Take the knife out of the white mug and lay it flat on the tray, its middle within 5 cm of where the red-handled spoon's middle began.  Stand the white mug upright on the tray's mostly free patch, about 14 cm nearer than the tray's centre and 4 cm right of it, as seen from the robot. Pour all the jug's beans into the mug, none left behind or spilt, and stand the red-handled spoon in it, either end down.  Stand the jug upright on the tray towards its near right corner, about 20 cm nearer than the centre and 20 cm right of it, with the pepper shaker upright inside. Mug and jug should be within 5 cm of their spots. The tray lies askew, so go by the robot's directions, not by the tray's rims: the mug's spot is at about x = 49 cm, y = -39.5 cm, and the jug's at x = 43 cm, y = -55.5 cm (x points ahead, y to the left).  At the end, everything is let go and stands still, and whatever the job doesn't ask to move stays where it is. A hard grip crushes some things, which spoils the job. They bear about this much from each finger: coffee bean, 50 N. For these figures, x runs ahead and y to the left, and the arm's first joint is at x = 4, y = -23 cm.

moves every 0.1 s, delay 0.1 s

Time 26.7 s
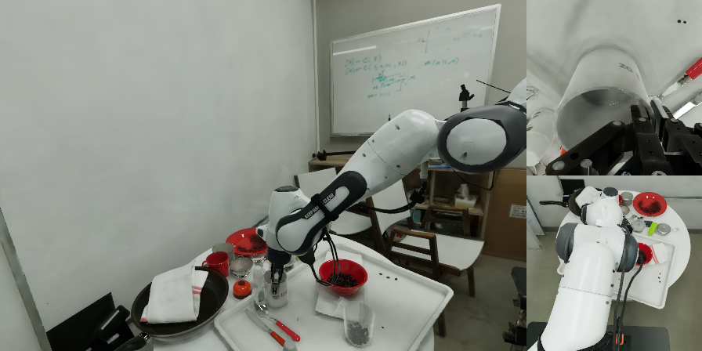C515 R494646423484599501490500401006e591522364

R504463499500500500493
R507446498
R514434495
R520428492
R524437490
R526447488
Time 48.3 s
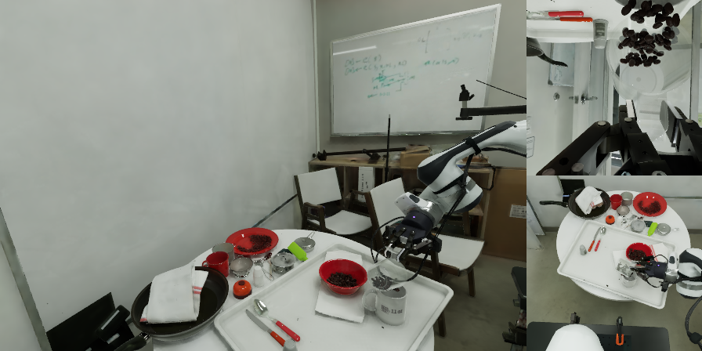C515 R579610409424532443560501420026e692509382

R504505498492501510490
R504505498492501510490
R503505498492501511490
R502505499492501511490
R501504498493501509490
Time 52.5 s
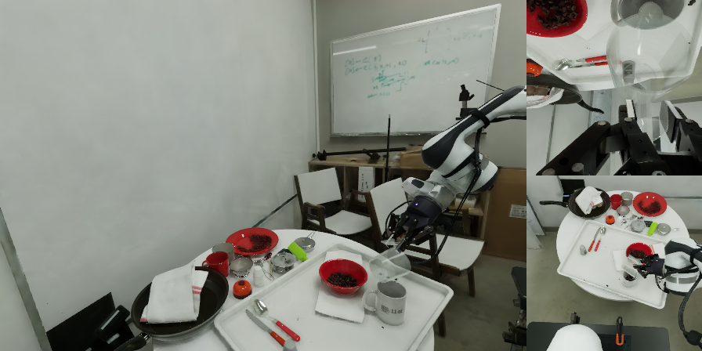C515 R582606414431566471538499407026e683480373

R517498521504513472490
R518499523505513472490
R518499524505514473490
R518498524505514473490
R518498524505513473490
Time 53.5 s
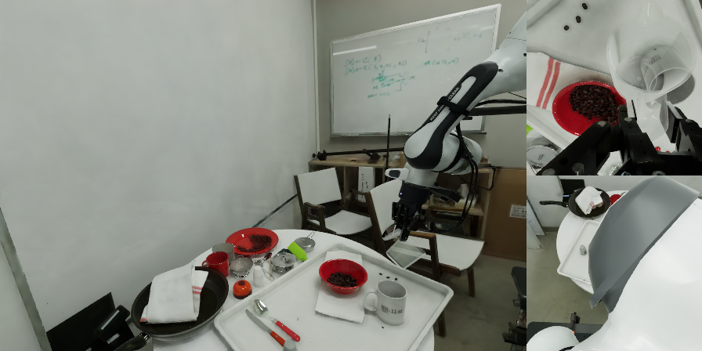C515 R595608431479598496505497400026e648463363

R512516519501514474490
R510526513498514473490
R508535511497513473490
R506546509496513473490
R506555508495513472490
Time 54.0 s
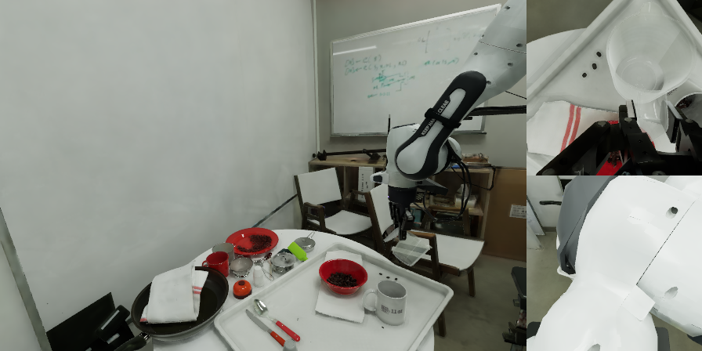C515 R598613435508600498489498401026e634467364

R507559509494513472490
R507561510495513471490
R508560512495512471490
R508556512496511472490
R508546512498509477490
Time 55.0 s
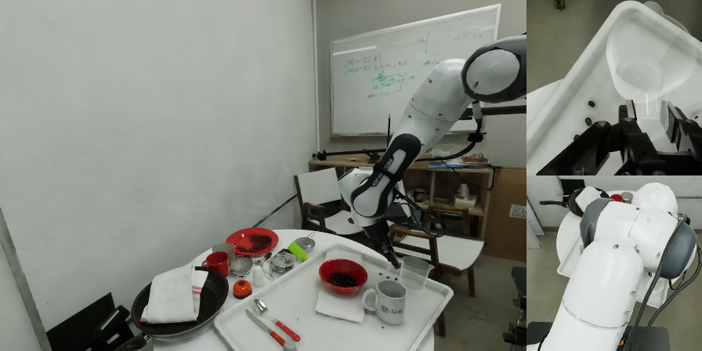C515 R599639437545587481468496405026e612495376

R509520504500503491490
R509519503500503491490
R510519502500503492490
R509520501500503492490
R509520500500503492490
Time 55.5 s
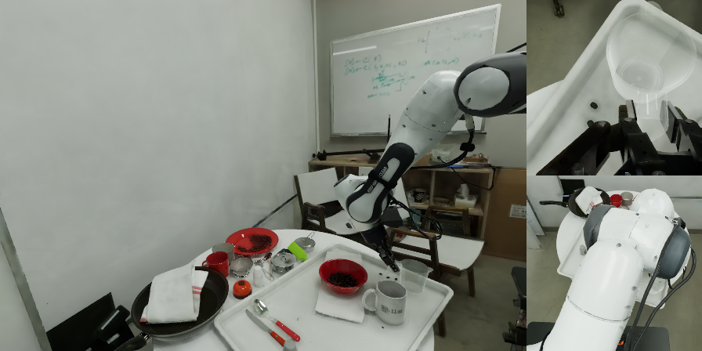C515 R599642437548586480467496406026e611501377

R509518500501503492490
R509515500501502493490
R509512500501502493490
R510510499501502494490
R510509499501502494490
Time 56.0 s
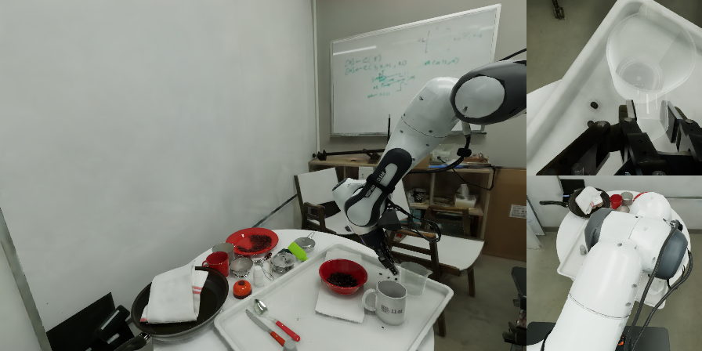C515 R598644438549585480466497406026e610504378

R510509499500502494490
R509509500500501495490
R506508501501500496490
R503505501
hold
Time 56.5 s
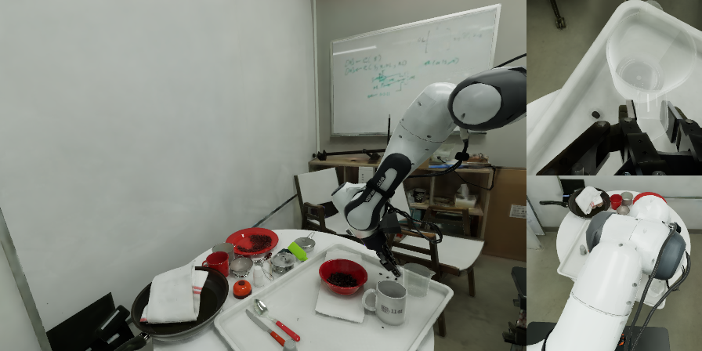C515 R601647438553582479465499406026e610506378

hold
hold
hold
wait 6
R499500499499501501521
R499501499499501501521
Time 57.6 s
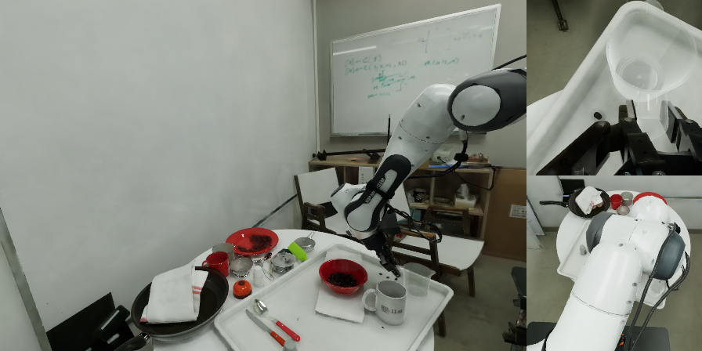C515 R601647438554582480465500406026e610507378

R499501499499501501521
R500500500500501501515
R498487501500501502507
R495475503
R490453503501501504500
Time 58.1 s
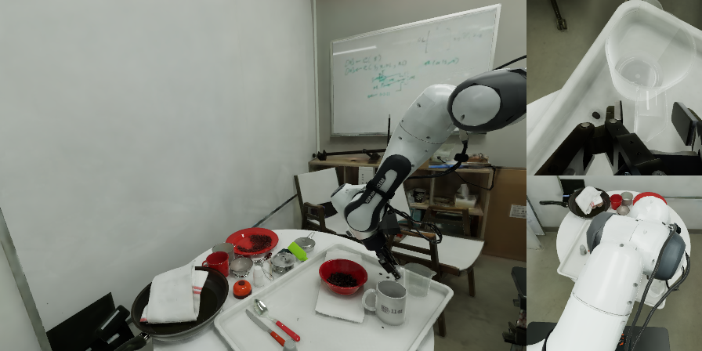C515 R601646438553582480465500406048e610504378

R485434502501501505500
R474430488501501507500
R464433474501501509500
R460454461500501509500
R461472456501501508500
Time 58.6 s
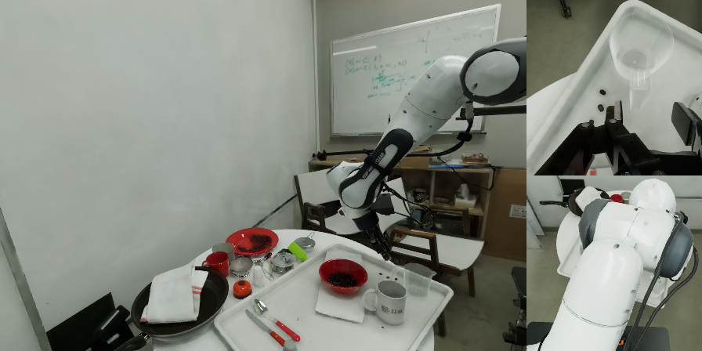C515 R589627439545588483465500406048e611493374

R463488456501501507500
R475496466501502505500
R475498468501502505505
R473497470502502506505
R467496468502502507500
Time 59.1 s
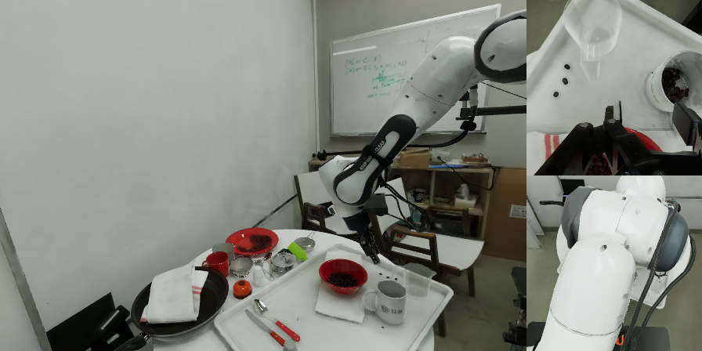C515 R576626428540591485465499406053e610487369

R475494473502502505500
R473493471502502505500
R471494470502502506500
R466494467502502507500
R475494473502502505500
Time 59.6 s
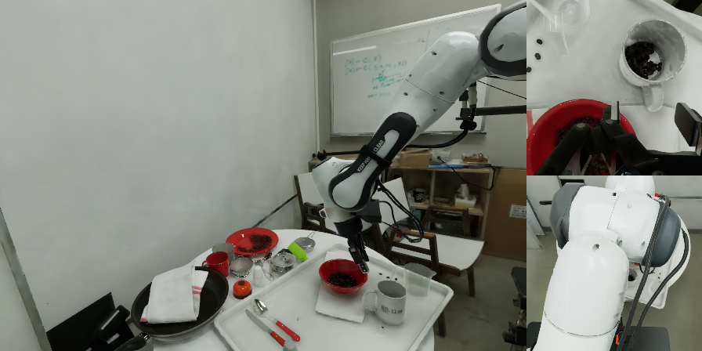C515 R564626419533594487464500407053e607485366

R474494472502502505500
R472494472502502506500
R468495469502502507500
R476495474502502505500
R475495473502502505500
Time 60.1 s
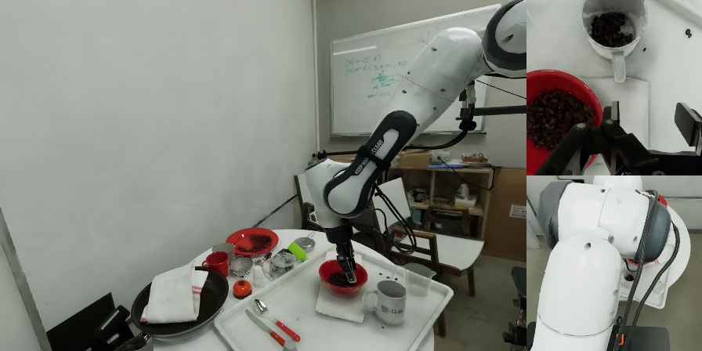C515 R551627410527596490464500407053e605484362

R473495472502502505500
R468495469502502506500
R476494474502502505500
R474495473502502505500
R473495473502502506500
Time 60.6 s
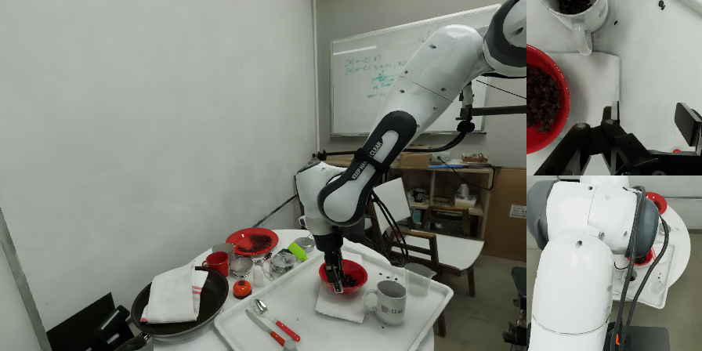C515 R540627402521598492464500407053e602484359

R468495470502502506500
R477496475501502505500
R475497474501502505500
R473499474502502505500
R468501471502502506500
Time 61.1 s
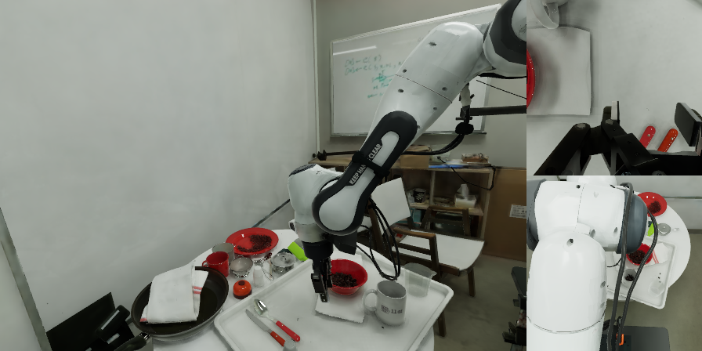C515 R528627393514599494463500407053e599484355

R475501476501502504500
R474508476501502504505
R471513477501502505505
R466518476502502506500
R472516481501502504500
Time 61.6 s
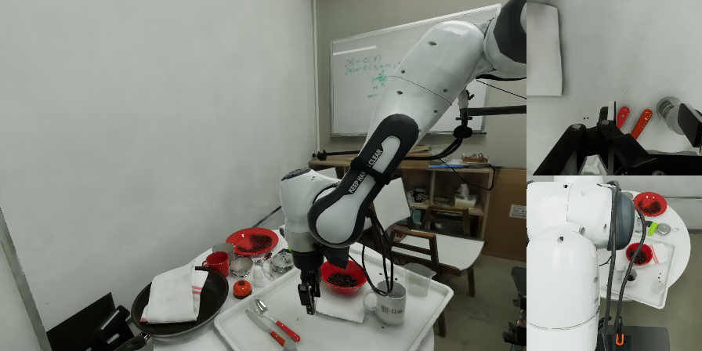C515 R518628384508600497462500407058e595485352

R473520483501502504500
R474521487501501503500
R476522489501501503500
R478521490502501503500
R480519492502501502500
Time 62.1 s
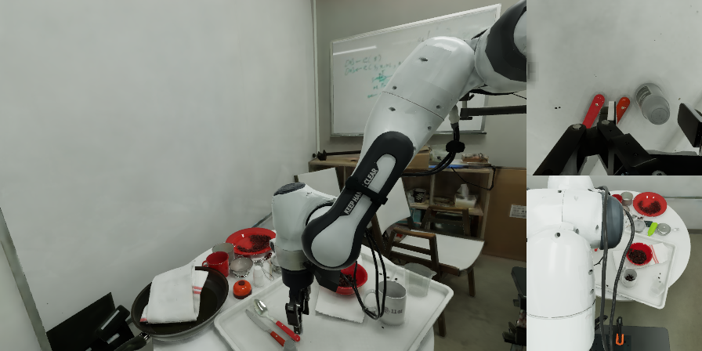C515 R509635378503600497462499408058e591490350

R486513496
R488511499
R490510502
R491510502502501501500
R492511501
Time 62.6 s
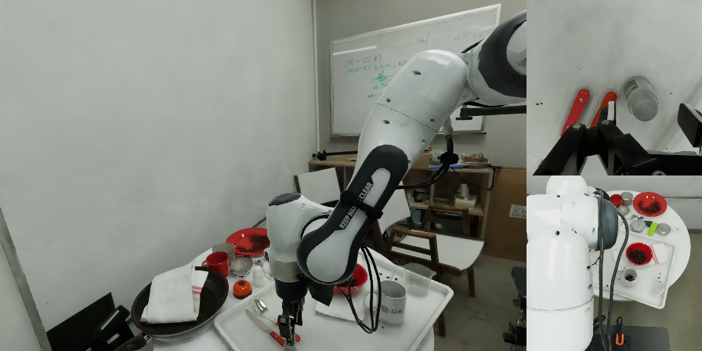C515 R506638375502600497461498408058e588495350

R492511500
R492511499
R492509500
R494507501
R496505503
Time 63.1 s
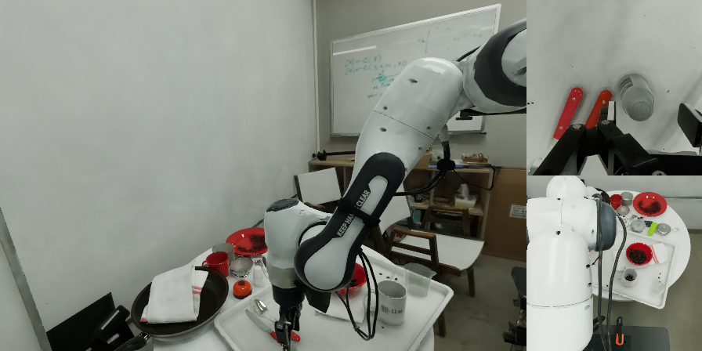C515 R504641374501600497461498408058e587497349

R497503504
R498503504
R498503504
R498503502
R498502500
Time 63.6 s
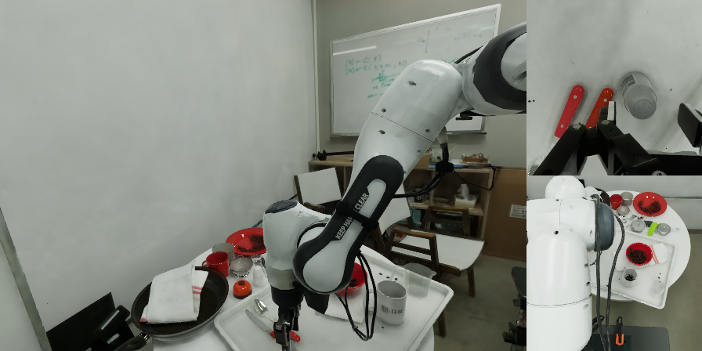C515 R503641375502600499461499408058e586498349

hold
hold
hold
hold
hold
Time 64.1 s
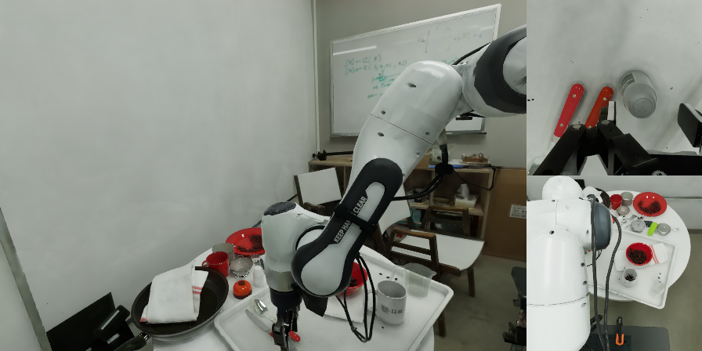C515 R503642375502600499461500408058e585499348

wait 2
R501509500
R501518501
R501526501
R500530502
R499523502
R497514502
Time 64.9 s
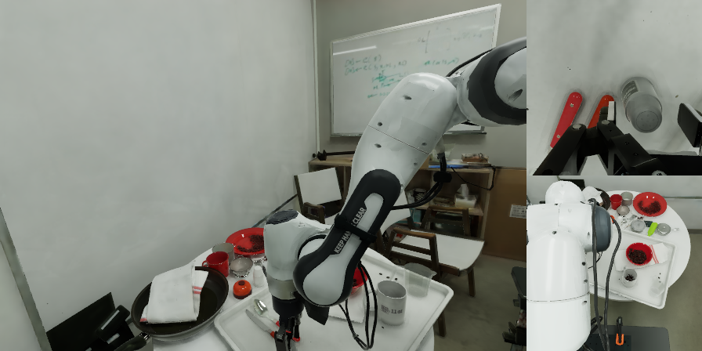C515 R504649375502600499460499408058e584503348

R497505502
R497500502
R498498501
R499499501
R500500500501499500460
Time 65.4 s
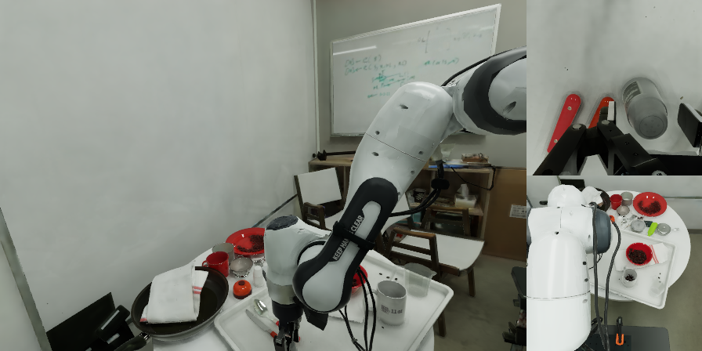C515 R503650375501600499460499408058e583505349

R500501500501499500460
R500501500501499500460
R501501500500499500460
R501501500500499500462
R501501500500499500467
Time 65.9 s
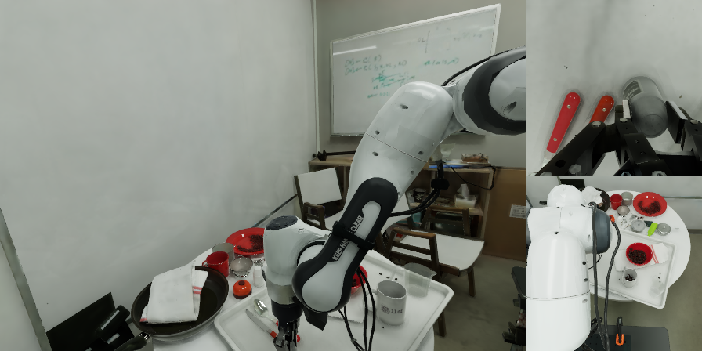C515 R503650375501600499460499408033e583505348

R502491500500499500467
R502481501500499500467
R505466502
R509452503
R514449503
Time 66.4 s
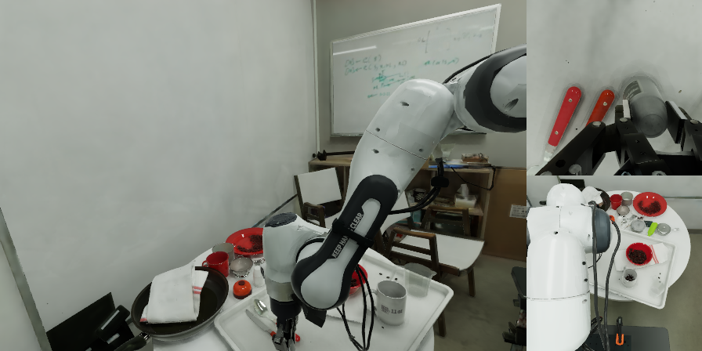C515 R501646376499600500461500408033e584502348

R519452501
R520465498
R519478495498500497490
R516487493498500497490
R514492493498500498490
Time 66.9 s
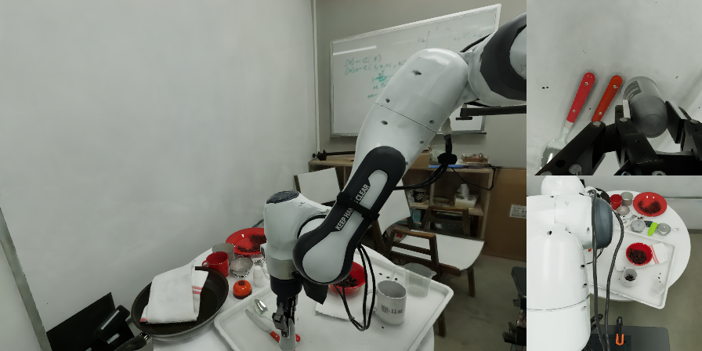C515 R503636378499600501461501408033e587494348

R512492494
R510491495
R508491496
R506492497
R503495497
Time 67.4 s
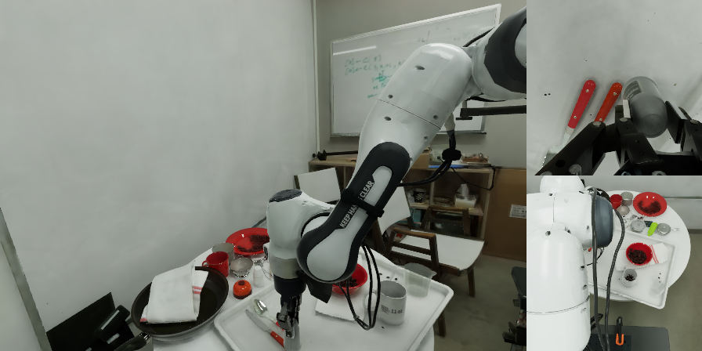C515 R505635377500600500461501408033e588492347

R501498498
hold
R499503499
R498503500
R498502501
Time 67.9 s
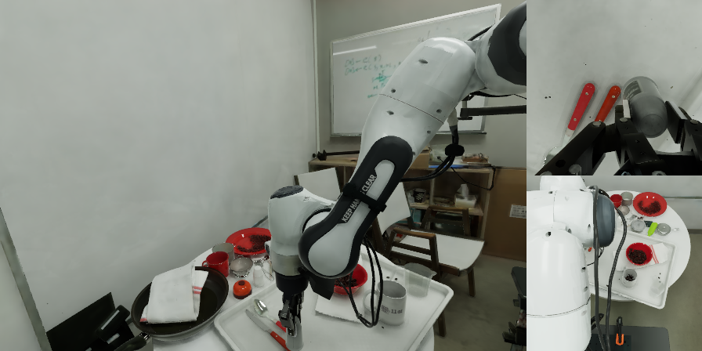C515 R506634376501600499461500408033e589491348

R498502501
R498502501
R498502501
R498502501
R498502501
R498502501
R498502501
R498502501
R498502501
R498501501
R498501501
R498500501
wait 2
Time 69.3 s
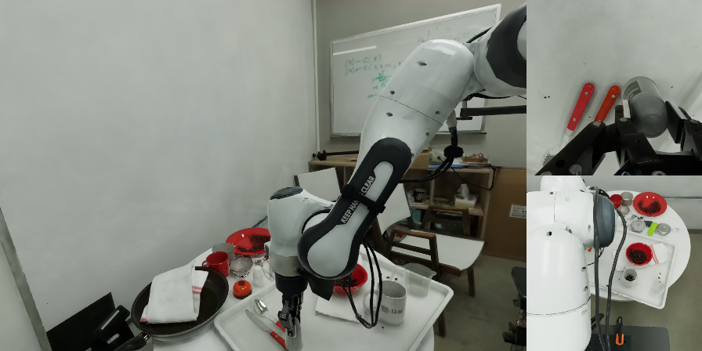C515 R506634376500600499461500408033e589491348

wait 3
R511496505500502500490
R522492511500503500490
R535488517500505500490
R545483521500506500490
R550477522501506500490
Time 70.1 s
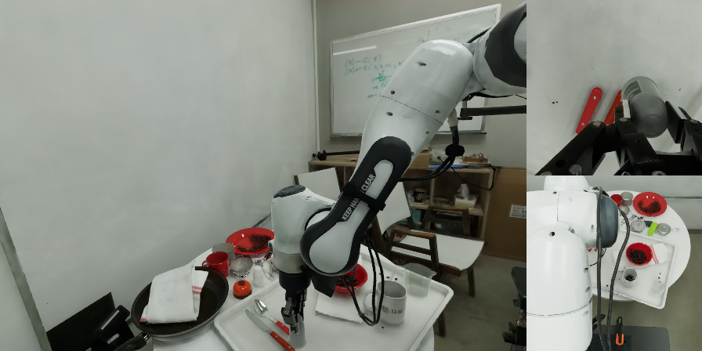C515 R511634381501600498457499410033e591489350

R540478514501504500490
R541477512501504501490
R542478511501505501490
R547477514501506501490
R541480512501505501490
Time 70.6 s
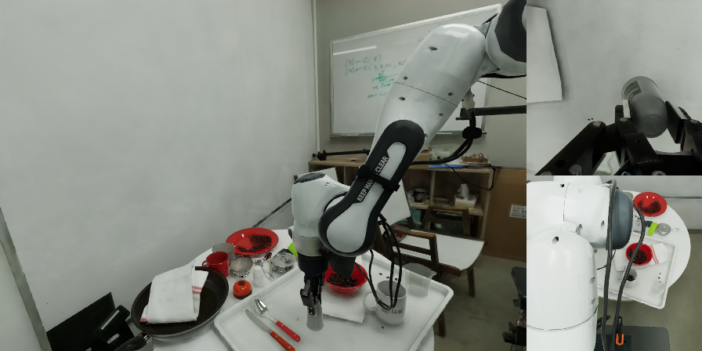C515 R523629388502600498452499412033e597482352

R543480513501505501490
R544480514501505501490
R548479516501505501490
R540481512501504501490
R541481513501504501490
